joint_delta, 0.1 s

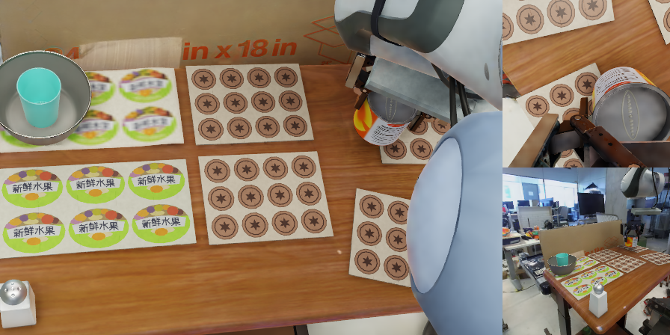R joints -8 37 -8 -103 8 138 3, 623 -167 64, -3 2 -100, 40 92 1, 69. Camera 159 196 861, 43 -20 -88, -8 -98 19

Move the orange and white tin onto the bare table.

R521416498366477564482460
